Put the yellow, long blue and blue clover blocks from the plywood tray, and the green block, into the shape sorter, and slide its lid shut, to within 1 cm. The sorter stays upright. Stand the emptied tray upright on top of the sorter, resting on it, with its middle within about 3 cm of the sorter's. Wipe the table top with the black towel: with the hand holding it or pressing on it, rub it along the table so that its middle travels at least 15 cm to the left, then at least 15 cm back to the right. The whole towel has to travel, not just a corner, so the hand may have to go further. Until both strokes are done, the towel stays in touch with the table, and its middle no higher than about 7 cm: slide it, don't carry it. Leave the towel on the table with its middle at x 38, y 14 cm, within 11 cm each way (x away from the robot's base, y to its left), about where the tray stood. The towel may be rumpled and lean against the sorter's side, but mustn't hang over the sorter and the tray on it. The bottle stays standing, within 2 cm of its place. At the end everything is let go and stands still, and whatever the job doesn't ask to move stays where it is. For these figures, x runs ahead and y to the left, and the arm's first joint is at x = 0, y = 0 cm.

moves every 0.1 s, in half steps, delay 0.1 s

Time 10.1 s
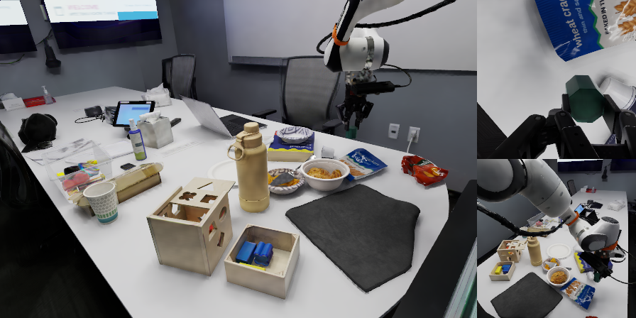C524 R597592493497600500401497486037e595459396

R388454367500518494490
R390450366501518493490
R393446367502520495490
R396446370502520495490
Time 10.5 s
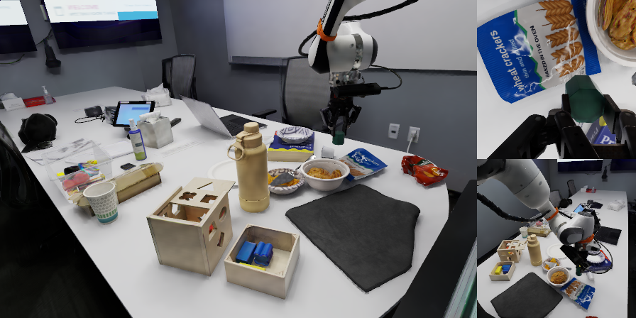C524 R580590476498600499400498491037e588450387

R395444372503520497490
R397446376503520497490
R395446377503520497490
R394448380504520498490
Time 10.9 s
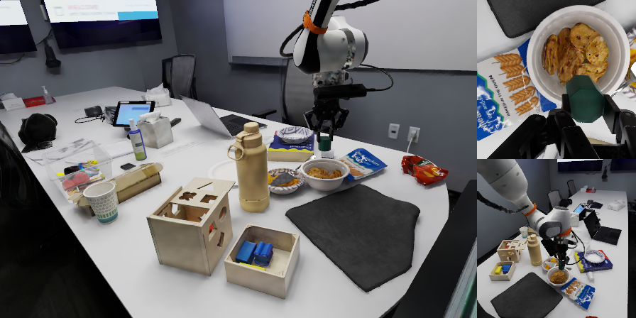C524 R562585456499600498400499498037e584441374

R391448383506520498490
R391448387506522498490
R391450387506522498490
R389450390504522498490
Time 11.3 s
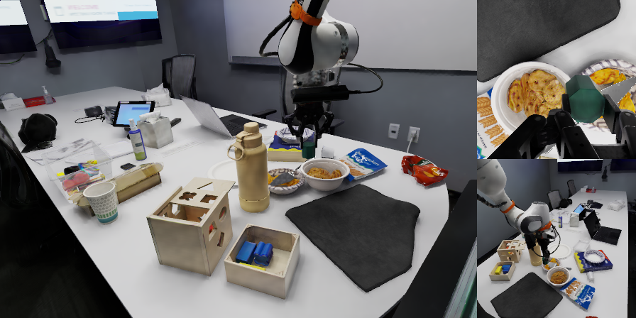C524 R542580433500600498400500506037e582434361

R388452391504522500490
R385454394504522500490
R381456396504524498490
R372460401502524499490
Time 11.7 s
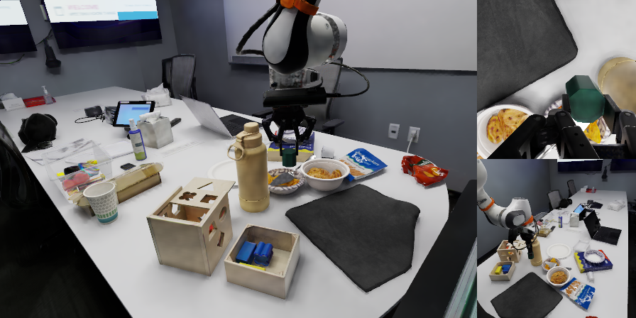C524 R524576415499600499401499513037e581431353

R367466404502524499490
R359472411501522497490
R350476419500520496490
R340484432500520494490
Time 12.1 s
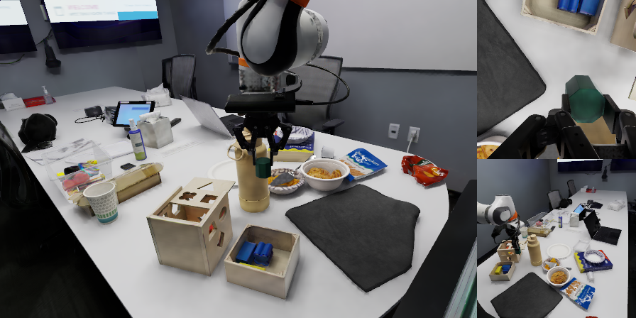C524 R505573397497600500402497521037e578431347

R333496442501520493490
R329508452501520493490
R324518456501520493490
R337520466501520493490
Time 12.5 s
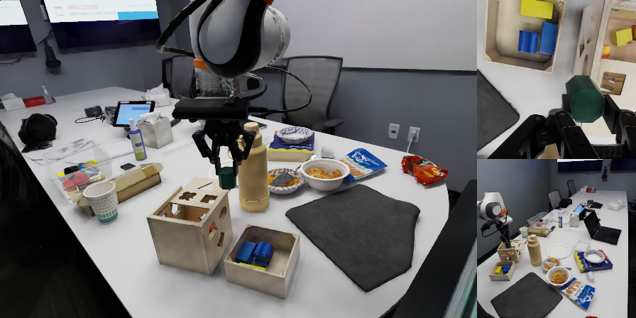C524 R483572385497600499404497526037e569436344

R350520473501518493490
R381516484501516493490
R408510493500514494490
R438504502500512494490
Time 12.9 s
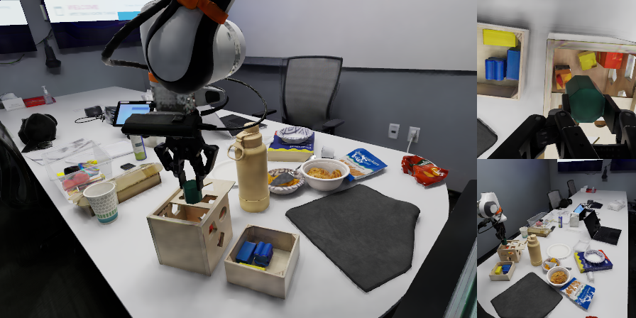C524 R468575380498600500405498530037e560442342

R459498506500510496490
R473496507500510496490
R478494505498510496490
R482492503498508496490
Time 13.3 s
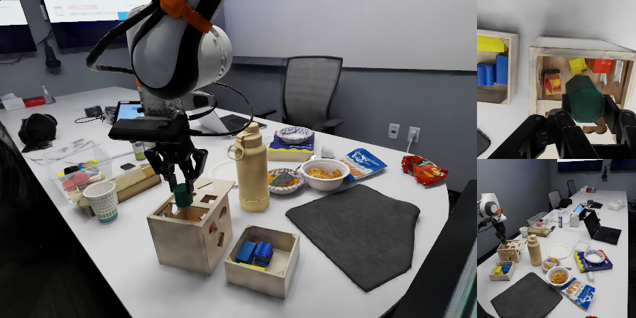C524 R464576380498600500405498532037e556446342

R482492503498508496490
R483492505500506496490
R485494506
R489498505
